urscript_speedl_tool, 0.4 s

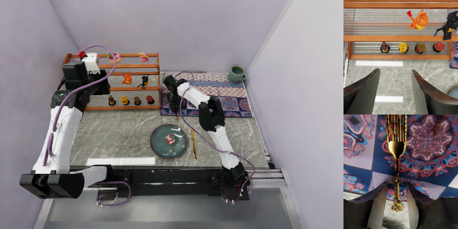R 37 842 551, -5 97 22, 98 0 21, 33. L -305 534 474, -2 49 87, 100 1 2, 54. Camera 859, 2 86 52, 100 -2 0

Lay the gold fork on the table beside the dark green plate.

speedl(in_tool([-0.001, 0.000, -0.001, 0.00, 0.00, 0.00]), a=5) # right
rq_move(174) # right
speedl(in_tool([0.000, 0.000, 0.000, 0.00, 0.00, 0.00]), a=5) # left
rq_move(98) # left
